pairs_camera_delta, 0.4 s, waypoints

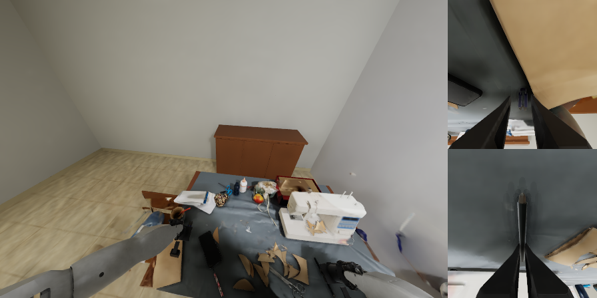R 503 626 638, -2 67 74, -100 1 -4, 8. L -230 519 755, 2 67 74, -99 -10 12, 35. Base. Camera 882, 1 -83 -55

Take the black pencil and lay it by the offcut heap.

R: grip=-4 | L: position x=+1 y=+0 z=+2 rotation rx=+0.2 ry=-0.1 rz=-0.2 grip=+1 | base forward=+0 left=+0 turn_left=+0.0
